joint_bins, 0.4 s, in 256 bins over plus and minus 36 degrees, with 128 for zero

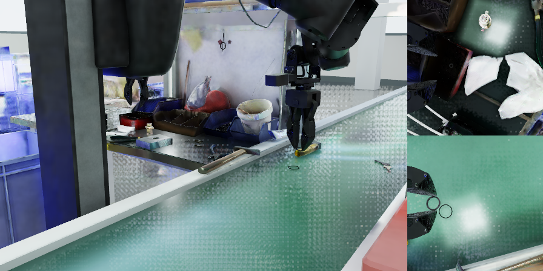R joints -10 -65 25 -104 41 -48 75, 310 -349 72, 0 0 -100, 30 95 0, 24. L joints -78 73 -98 -92 -38 -36 -60, 406 434 101, 7 17 -98, -38 92 13, 41. Camera -711 -795 364, 77 60 -24, 61 -79 0

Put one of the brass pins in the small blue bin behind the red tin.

128 128 128 128 128 128 128 0 130 125 129 126 126 130 126 118
